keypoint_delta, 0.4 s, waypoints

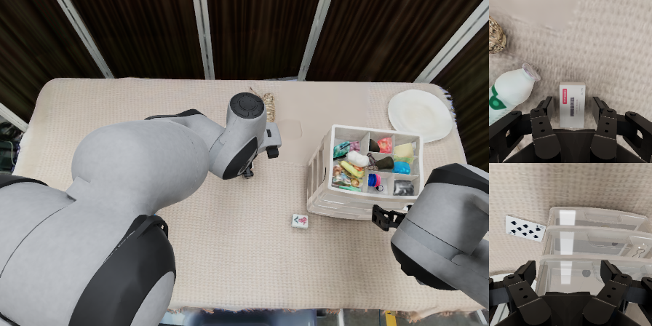R 371 702 158, 0 84 54, -100 0 0, 78. L 13 836 324, -1 100 0, 18 0 -98, 48. Camera 853, 2 93 37, 100 -2 0

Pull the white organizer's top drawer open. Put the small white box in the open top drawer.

R500501500445499501555499501 L500499500492501548509501453
